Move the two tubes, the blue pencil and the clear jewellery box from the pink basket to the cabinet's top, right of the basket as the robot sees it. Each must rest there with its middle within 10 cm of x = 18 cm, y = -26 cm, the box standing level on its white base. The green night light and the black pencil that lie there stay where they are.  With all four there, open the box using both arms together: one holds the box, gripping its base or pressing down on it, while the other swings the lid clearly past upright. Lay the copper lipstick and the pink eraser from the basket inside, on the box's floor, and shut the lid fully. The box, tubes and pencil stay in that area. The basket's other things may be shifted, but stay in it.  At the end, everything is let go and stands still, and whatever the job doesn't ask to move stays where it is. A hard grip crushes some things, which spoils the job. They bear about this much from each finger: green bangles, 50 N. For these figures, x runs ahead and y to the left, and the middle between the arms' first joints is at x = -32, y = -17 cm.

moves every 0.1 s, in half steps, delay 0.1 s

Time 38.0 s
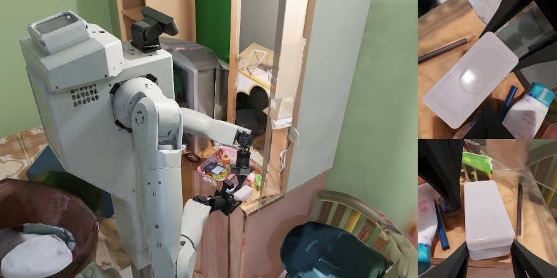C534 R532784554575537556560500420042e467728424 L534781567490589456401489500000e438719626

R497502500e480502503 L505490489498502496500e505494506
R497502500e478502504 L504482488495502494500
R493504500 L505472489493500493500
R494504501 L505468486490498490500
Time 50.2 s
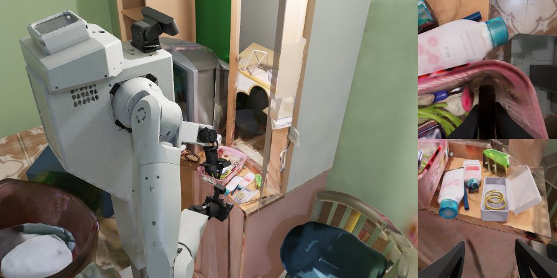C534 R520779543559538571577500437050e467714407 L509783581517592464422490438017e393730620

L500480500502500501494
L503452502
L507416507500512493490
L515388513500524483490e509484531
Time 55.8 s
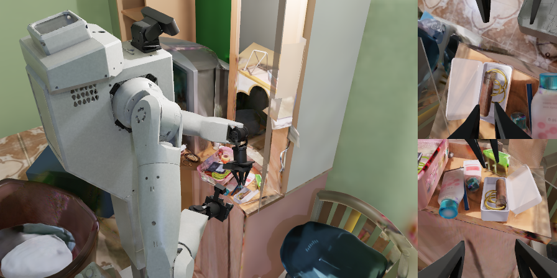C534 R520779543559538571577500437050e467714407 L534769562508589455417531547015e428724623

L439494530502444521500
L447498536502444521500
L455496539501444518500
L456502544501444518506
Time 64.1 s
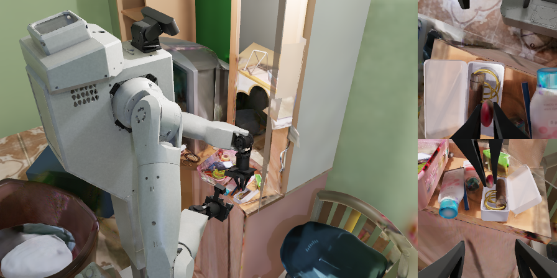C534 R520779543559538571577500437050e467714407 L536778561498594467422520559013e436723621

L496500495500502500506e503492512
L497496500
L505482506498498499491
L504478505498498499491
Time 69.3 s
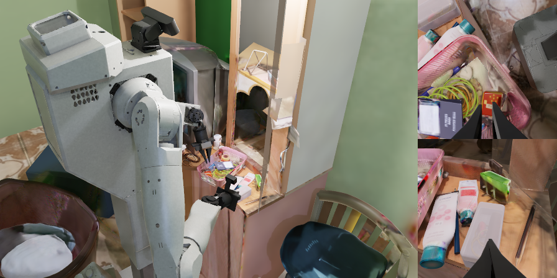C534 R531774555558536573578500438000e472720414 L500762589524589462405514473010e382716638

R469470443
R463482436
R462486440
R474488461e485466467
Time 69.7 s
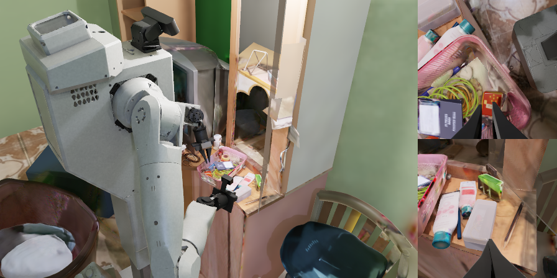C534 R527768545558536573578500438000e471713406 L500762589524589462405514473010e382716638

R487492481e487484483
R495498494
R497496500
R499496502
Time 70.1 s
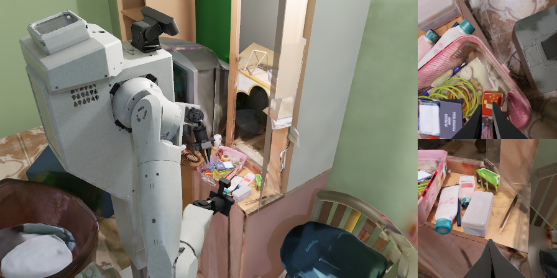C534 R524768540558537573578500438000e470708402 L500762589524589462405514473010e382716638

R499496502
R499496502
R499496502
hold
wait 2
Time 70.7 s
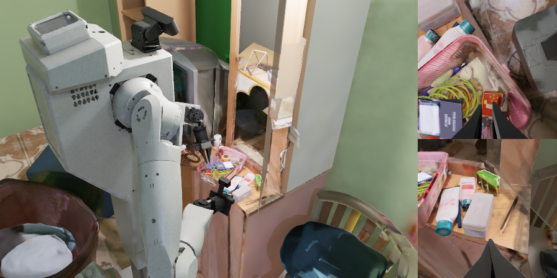C534 R524767541558537573578500438000e470708402 L500762589524589462405514473010e382716638

R500498500500500500540 L500500500500500500540
R500500500500500500540 L500500500500500500540
R500500500500500500540 L500500500500500500540
R500500500500500500540 L500500500500500500538
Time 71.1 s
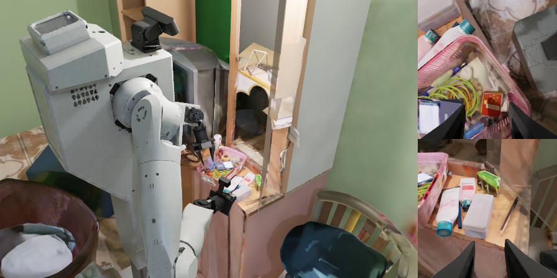C534 R525767541558536573578500438036e470708402 L500762589524589462405514473049e382716638

R500500500500500500537 L500500500500500500526
R500502500500500500523 L502500501500500500511
R500502500500500500508
hold
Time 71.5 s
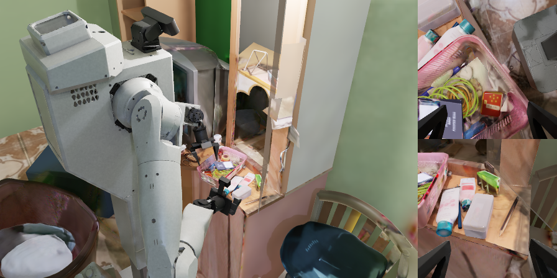C534 R525767541558536573578500438079e470708402 L500762589524589462405514473080e382716638

hold
hold
hold
hold
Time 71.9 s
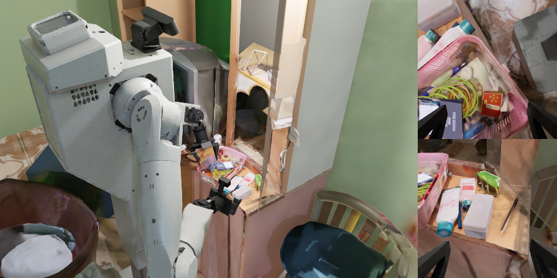C534 R524767541558536573578500438080e470708402 L500762589524589462405514473080e382716638

hold
hold
hold
hold
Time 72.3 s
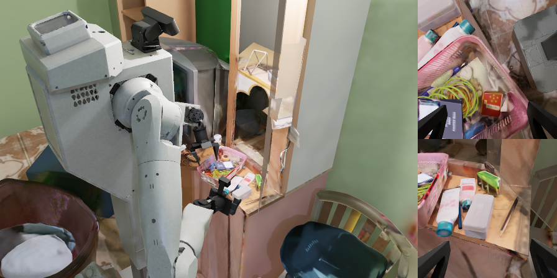C534 R524767541558536573578500438080e470708402 L500762589524589462405514473080e382716638

hold
hold
hold
hold
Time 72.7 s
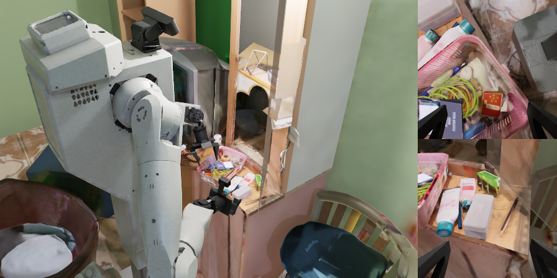C534 R524767541558536573578500438080e470708402 L500762589524589462405514473080e382716638

done
